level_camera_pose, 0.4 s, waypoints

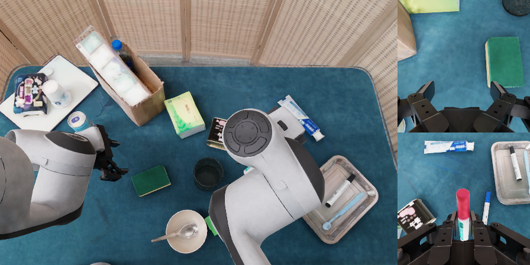R 185 643 189, 34 92 18, 56 -5 -83, 18. L -223 789 216, 43 88 19, 39 0 -92, 83. Camera 865, 2 93 36, 100 -2 0
R546661297534592518556495417018 L444697304543588519539500408083

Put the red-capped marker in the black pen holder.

R517660298559573536552500415000 L444697304543588519539500408084
